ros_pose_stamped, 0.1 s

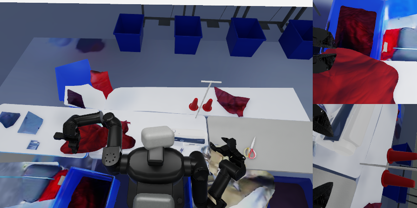R 270 -451 236, 76 28 -58, 37 -93 3, 92. L 165 640 153, -23 23 -95, 97 -2 -24, 9. Camera -192 -12 1464, 53 2 -85, 3 -100 0
right_pose: {position: {x: 0.2698, y: -0.4510, z: 0.2360}, orientation: {x: -0.873, y: -0.174, z: -0.451, w: 0.072}}
right_gripper: {position: 0.0924}
left_pose: {position: {x: 0.1652, y: 0.6403, z: 0.1530}, orientation: {x: -0.715, y: -0.680, z: 0.002, w: 0.164}}
left_gripper: {position: 0.0092}

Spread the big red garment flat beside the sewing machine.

left_pose: {position: {x: 0.1459, y: 0.6399, z: 0.1203}, orientation: {x: -0.723, y: -0.676, z: -0.019, w: 0.141}}
left_gripper: {position: 0.0000}
